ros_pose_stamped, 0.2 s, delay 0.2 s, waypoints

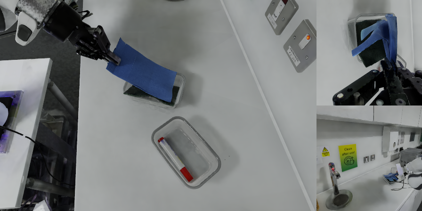R 511 1 149, 69 -26 -67, 62 -26 74, 6. Camera 598 -340 555, 3 45 -89, 100 -7 0
pose: {position: {x: 0.5109, y: 0.0012, z: 0.1485}, orientation: {x: 0.759, y: 0.511, z: 0.233, w: 0.330}}
gripper: {position: 0.0065}

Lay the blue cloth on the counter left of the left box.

pose: {position: {x: 0.5274, y: 0.0421, z: 0.2462}, orientation: {x: 0.754, y: 0.516, z: 0.234, w: 0.334}}
gripper: {position: 0.0000}
